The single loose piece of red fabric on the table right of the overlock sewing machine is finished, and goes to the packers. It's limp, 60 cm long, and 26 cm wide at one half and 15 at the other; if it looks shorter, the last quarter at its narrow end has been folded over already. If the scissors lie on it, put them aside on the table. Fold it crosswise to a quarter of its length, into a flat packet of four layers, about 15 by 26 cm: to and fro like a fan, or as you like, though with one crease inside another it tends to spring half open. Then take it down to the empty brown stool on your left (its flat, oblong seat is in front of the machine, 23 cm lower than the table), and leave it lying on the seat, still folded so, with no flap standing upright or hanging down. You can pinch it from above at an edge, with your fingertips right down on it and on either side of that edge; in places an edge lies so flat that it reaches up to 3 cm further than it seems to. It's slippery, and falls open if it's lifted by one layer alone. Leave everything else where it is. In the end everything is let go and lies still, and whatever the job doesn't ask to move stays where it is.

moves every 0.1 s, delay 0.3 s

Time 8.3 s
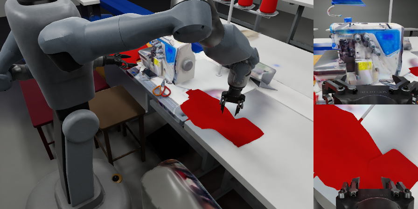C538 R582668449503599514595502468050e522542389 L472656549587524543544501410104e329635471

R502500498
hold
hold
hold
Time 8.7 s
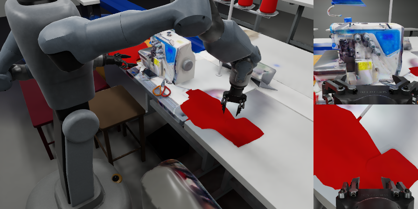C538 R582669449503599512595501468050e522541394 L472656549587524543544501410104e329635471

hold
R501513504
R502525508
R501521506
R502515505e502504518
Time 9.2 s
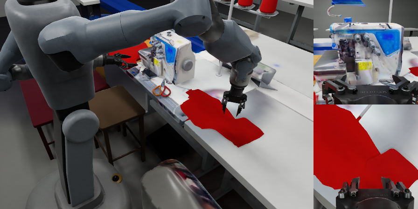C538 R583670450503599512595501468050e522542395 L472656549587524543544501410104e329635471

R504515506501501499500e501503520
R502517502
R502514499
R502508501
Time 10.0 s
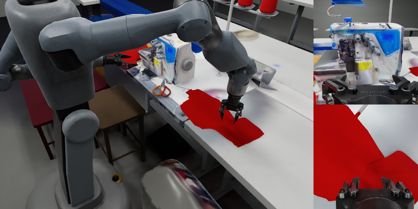C538 R583682453503599513594502467050e524548404 L472656549587524543544501410104e329635471

R501508500
R501507500
R501503500500500500460e499500508
R501500501501500500460e499498508
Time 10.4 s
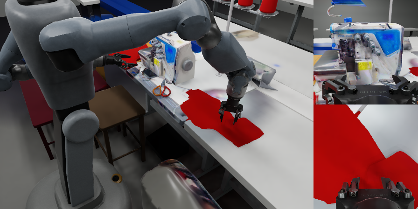C538 R583685453503599513595501467050e524549407 L472656549587524543544501410104e329635471

R500501500500499500461
R500501498499500500480
R500500500500500500492
R500500499500500500492
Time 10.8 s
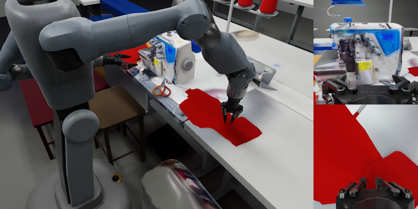C538 R584686453503599513595502467009e524549409 L472656549587524543544501410104e329635471

R500500499500500500492
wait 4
R502486497507502497492
R504472495514504494492
R504465493517506493492
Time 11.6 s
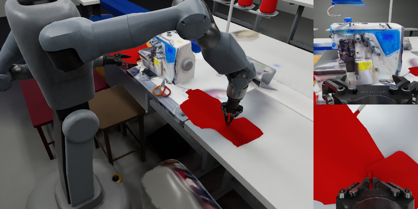C538 R584686453503599513595501468009e524547406 L472656549587524543544501410104e329635471

R500466495517505494492
R499467494517504494492
R501467493517505493492e482497438
R503464491515508493492e479500439
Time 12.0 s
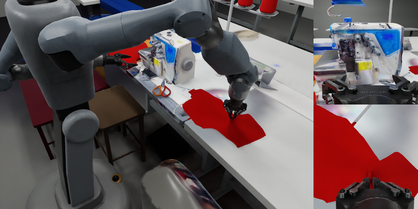C538 R587672450516592537592500461008e520541385 L472656549587524543544501410104e329635471

R504461491514510494492
R506457491512512493492
R507458485510514493492
R506457487510514494492
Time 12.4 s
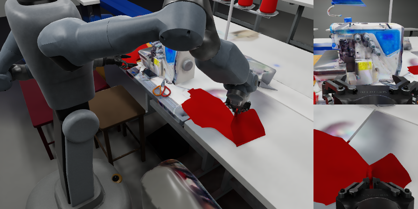C538 R589659446528581551587500451008e512539365 L472656549587524543544501410104e329635471

R506457487510514494492e467523450
R504454491508515494492e468529455
R503449497507517495492
R499441506505516496492
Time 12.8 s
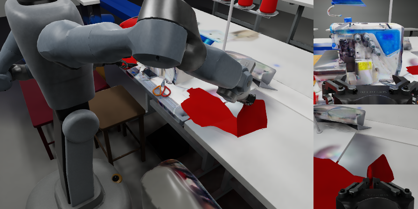C538 R593642438548570553575500433008e501542347 L472656549587524543544501410104e329635471

R496441508503516497492
R494441515503513497492
R491444520502509498492e502490504
R488446524502503499492e502489506
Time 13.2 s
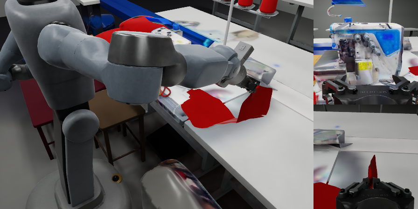C538 R594621436564565542554501416008e493548337 L472656549587524543544501410104e329635471

R486449528503499500492
R487449528
R488449528502499500492
R493468517
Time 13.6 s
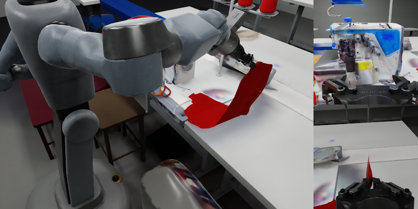C538 R589600445567563539547505412008e493542339 L472656549587524543544501410104e329635471

R500488504
hold
hold
hold
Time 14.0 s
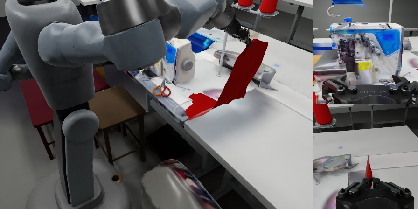C538 R586588452567562541548507412008e493535342 L472656549587524543544501410104e329635471

R494494512500499500492
R488489525501498500492
R485484532501497499492 Le488495522
R489491520 Le485494528
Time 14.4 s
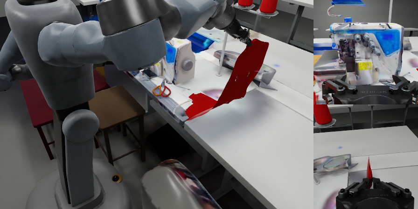C538 R585588453566563541548507412009e494534343 L472656549587524543544501410104e328634472

R489490521501498500492 L500501498
R487489527502497501492
R485484532501496500492 Le490495520
R491490520 Le488494525
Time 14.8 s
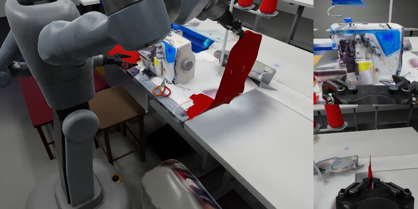C538 R580583463565563544550508414009e495527348 L472655549588523542543501410104e325633477

R491491521501498499492
R487493527502498500492
R483491534502496500492e510495517
R489495521e509502509 Le494496515
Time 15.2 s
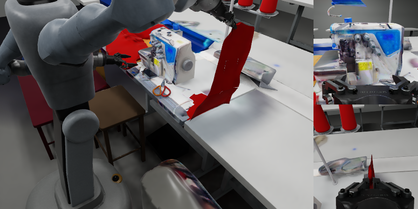C538 R575579473563562547553510416009e497523354 L472656549587524543543501410104e324632481

R490500520500497501492 Le494496515
R486502528500495501492
R483502534501493501492
R490501521501496500492e510506509
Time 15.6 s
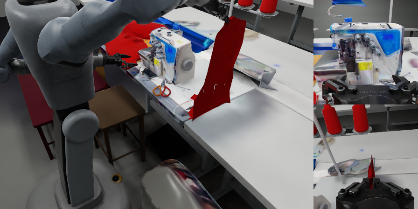C538 R570578483560562550557511418009e499521360 L472656549587524543544501410104e323632483

R490501521501496500492e512509509
R485504528501494501492
R482505534501493501492
R489502522501496501492 Le498498507
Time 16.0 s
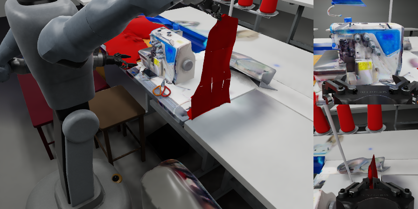C538 R564578494556562555562513423009e502520366 L472656549587524543544501410104e322631484

R490504521501497501492e511507513 Le498498507
R487507528501496501492e514509517
R482511533501495501492
R490506520501497500492
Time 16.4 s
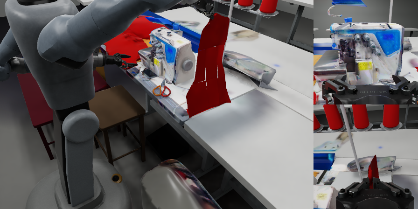C538 R559580504551562560567514427009e506520372 L472656549587524543544501410104e322631485

R491509519501498500492
R488513525502498501492
R483519530502497502492e515514523
R491511518e512515512
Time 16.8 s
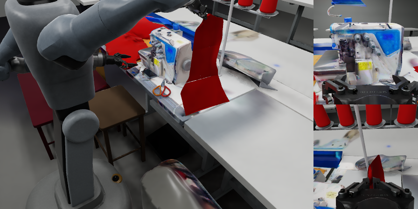C538 R554584514548562562570516430009e510523379 L472656549587524543544501410104e321631486

R493517513
R494523515502502500492
R492526513
R498528499500504500492e510518506
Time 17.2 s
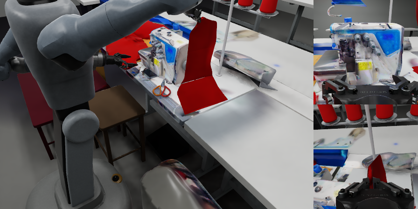C538 R550591522546561565571518432009e514526385 L472656549587524543544501410104e321631486

R506529488501507499492e510521500
R504534485501507501492
R508527479501506501492
R512521474500505500492
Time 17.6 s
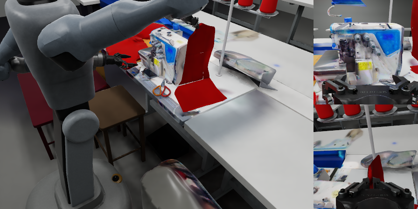C538 R550602523550560563567519428009e517531389 L472656549587524543544501410104e321631486

R514518471500504500492
R513518471500504501492e501518477
R514518471500505501492e501520477
R513518472500505501492
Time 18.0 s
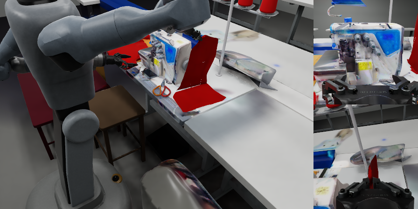C538 R555611513555559559561520423009e519537384 L472656549587524543544501410104e321631486

R507510483
R507515483500503500492
R510519480500504500492
R512527474499505501492
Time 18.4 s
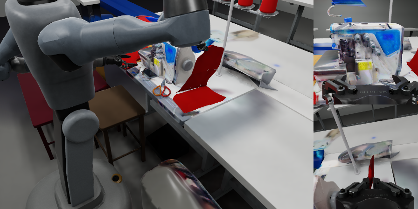C538 R560618502558560555556520419009e519542376 L472656549587524543544501410104e321631486

R507516484500503501492e500513490
R505519487e500516490
R507524487
R509532482
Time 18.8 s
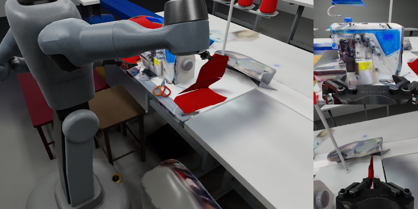C538 R564625494561560551551520416009e518546372 L472656549587524543544501410104e321631486

R506520488
R504522492
R504528495500499499492
R502529493e502517498
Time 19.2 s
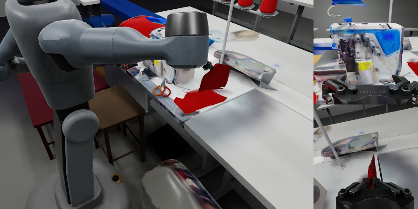C538 R567635489561561551551520416009e518552369 L472656549587524543544501410104e321631486

R498520503499491501492e499514492
R495515511499483501492
R496514512499482500492 L506505488507504499495
R493515515498482500492 L512509476514509498495
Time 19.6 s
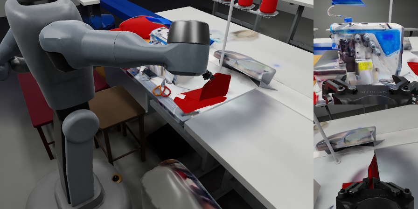C538 R566644489557561556557520420009e519556368 L472656549587524543544501410104e321631487

R493516513496491502492 L513518471515510499491
R495516511494499504492 L513517472516510499493
R493516509492506506492 L514516472516510499491
R496516506490513506492 L514516473516510499494
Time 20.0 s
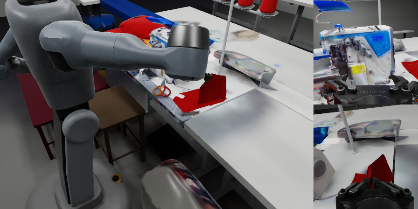C538 R563651494543563564573519434009e519557370 L476657542592514537535515408098e321631489

R495517504490513506492e510508531 L514516473516510498491
R496519500490513506492e508511528 L514515474516509498494
R500517496493516507492 L514516474516509499491
R500513497496516508492 L514515473516510499494
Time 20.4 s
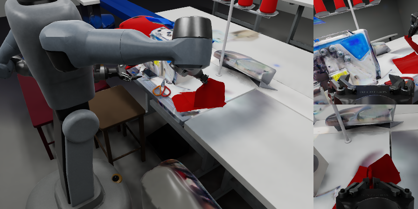C538 R561658496544575548561515422009e523557381 L482662530597503525522537410088e323633493

R504511494497517508492 L514515474516510498491
R505511494496517507492 L515515474516510498494
R504512493496517507492 L515515474516510499491
R503512492497517507492e502521510 L514514474516509498494
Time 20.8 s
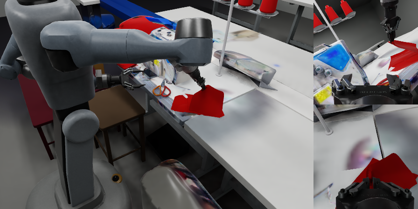C538 R561665493544585530538513408009e525561390 L488667518599496510511558419078e328637497

R503512490497517508492e501526506 L514514474516509498491
R500514490497517509492 L515515473516510498494
R500512489498518507492 L516512473516510498491
R499511488500518506492e499525501 L515513474516509498494
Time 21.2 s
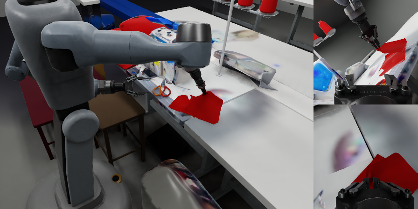C538 R561671488540591514513510401009e526567395 L493672507600493495502576435068e335641501

R497511487500518506492e498530495 L515512473516509498491
R494513485501519507492 L515513473516510498494
R493511486501519506492 L516512473516510498492
R493509485501519506492 L516512474516510498494
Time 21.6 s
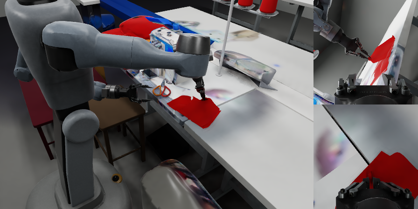C538 R560675483533595502486507401009e526575397 L499677495597493478496589455058e342644506

R493507487501517506492e495525493 L515511475515509497491
R496506489501515505492e495527493 L513509479513507498494
R495507493501512504492 L511508483510506499500
R494505492501509503492 L509505487508505499494
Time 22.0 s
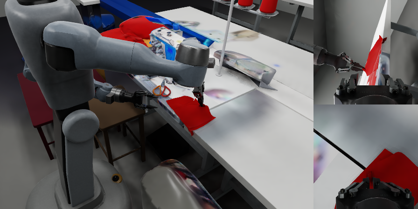C538 R557679477524597496460506409009e525581396 L505681484593497463494597478049e350647510

R492504493501507502492 L508504491507503499494
R492504493501506502492e496514491 L506504492505502499500
R493503495501504502492e495515493 L505503493504502499500
R494503495501504502492 L505503495504502499500
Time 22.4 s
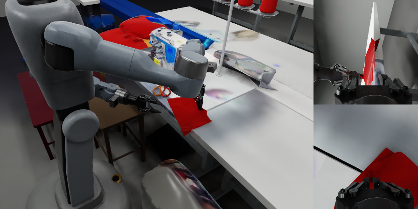C538 R555682473519598494446505416009e524588393 L508684478590501456494599491041e355648512

R495502496501503501492 L505502495503502499500
R495502497501503501492 L505502495503502500500
R495502496501504501492 L505502495504502500500
R497501498e497509496 L504500497503501499500
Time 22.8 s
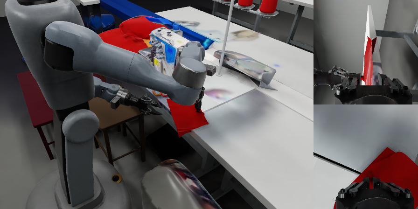C538 R552683471516599494442504419009e522591390 L509685475588502453495600496040e357649513

Re497508498 L503499499
R498500501 L502500499
L502500500
L502500500
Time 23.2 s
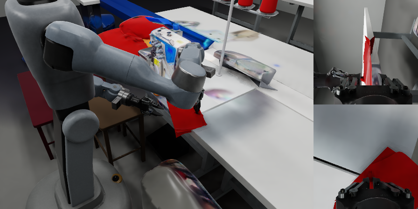C538 R551684470515599494439504421009e522593389 L510685474588504452495600499040e359649514

hold
hold
hold
hold
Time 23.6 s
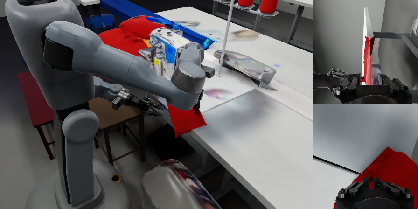C538 R551684470515599494439504421009e521593389 L510685474588504452496600500040e360650513

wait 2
L513500493
L524501487
L526500486
L513503494
L510503496
L512503494
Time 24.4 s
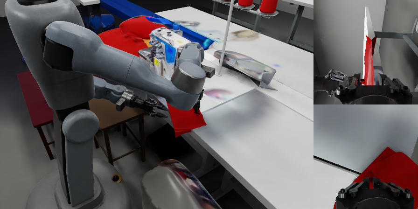C538 R551683470515599494439504421009e521593389 L518685469588503452496600499040e365651511

L513501493
L510502495e512500505
L507502497e510499508
L506502497
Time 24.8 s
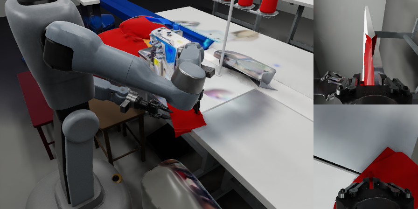C538 R551683470515599494439504421009e521593389 L523685467588503452496600499040e370653510

L505503498
L506502497
L506501497
L504501498e507499507
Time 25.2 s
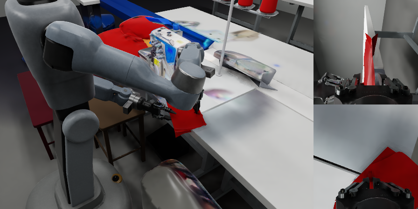C538 R551683470515599494439504421009e521593389 L526686466588503452496600500040e374653511

L502501500500501501460e504498508
L499502501500501501460
L500501503500500500472
L499501502500500500492
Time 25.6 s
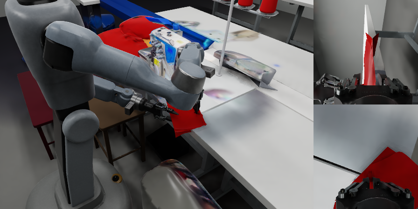C538 R551683470515599494439504421009e521593389 L527686464587504451496600500028e376653512

L499503502
L499503502
L499502501
L499502501
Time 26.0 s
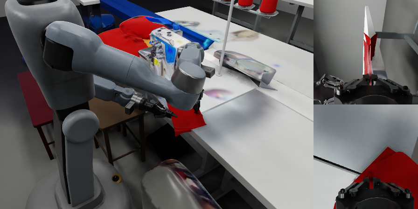C538 R551683470515599494439505421009e521593389 L528685464587503451496600499004e376653512

L500502501
hold
hold
hold
R501500500500500500514
R501500500500500500507
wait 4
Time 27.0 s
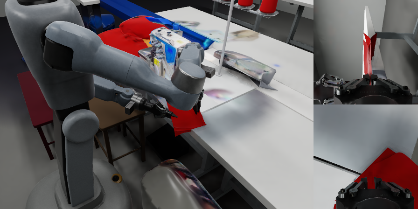C538 R551683470515599494439504421015e521593389 L528686465587503451496600499004e376653512

R499500500500500500514
R499500500500500500515
R500500500500500500510
hold
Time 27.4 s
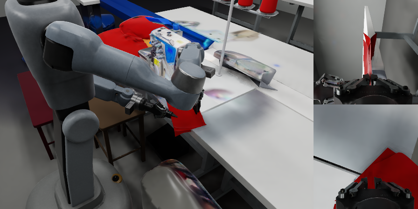C538 R551683470515599494439504421019e521593389 L528686465587503451496600499004e376653512

hold
hold
hold
R502486496
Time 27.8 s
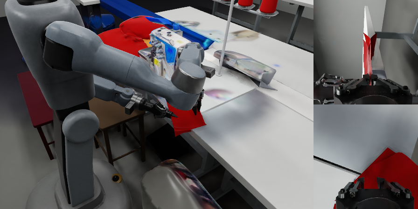C538 R551683470515599494439504421029e522592388 L528686465587503451496600499004e376653512

R505472492
R508464492
R511469486501497498517 L499494500499500505497
R514475480501495496517 L499488500498500510497
R515479478501495496512 L498485499499500511497e494497509
R515480479502494496522 L498485498499500511497e496497510
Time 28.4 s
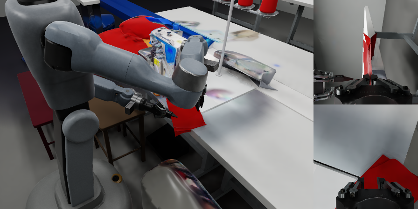C538 R554672465516599494440505420034e522588383 L528686465587506451492600499004e376653513

R517481476502493496520 L498485497499501510497
R517482474502493495514 L498484497498501510497
R510489486501496497500 L499489497499500506497
R509489486501496497520 L499489497500500506497
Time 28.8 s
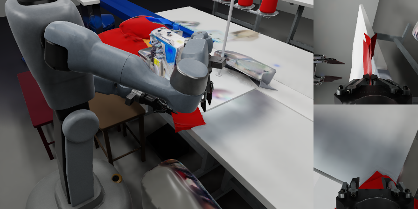C538 R560664455521598497448509415061e520584373 L528681465585520452476597496004e374652515

R513485481501494496519 L499486497498500509497e506498507
R519481473501495495513 L500484497498501510497e510498509
R511488486501496497500 L499489497500501505497
R511489485502496497520 L499489497499501505497
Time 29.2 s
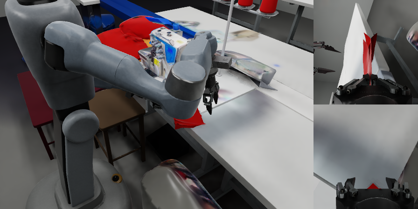C538 R566659446527596500454513412080e516580363 L527677466582530452463593494004e375652516

R514485480502494496520 L499487496498500509497
R518481472501495495514 L500484497499500511497
R510488486501496497500 L500488496499501506497e511498508
R503496497 L499486497498501508497e515496511
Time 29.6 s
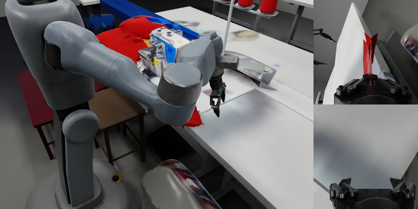C538 R571654438531595504461516409099e512577355 L527674466578539451452587492004e379651519

R499499503 L498482498498500513497
R499499502 L498479498498500515497
R500500502 L497480498497501515497
L497477499497501515497e536489515
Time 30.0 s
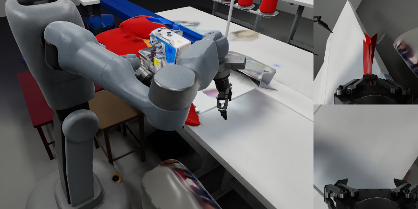C538 R574651434534594505464518408102e509575350 L526669466571550450438578490004e387650521

L497474500497500515497e538484521
L498473501499500510497
L500475501500500505497
L499478497499500502497e514485519
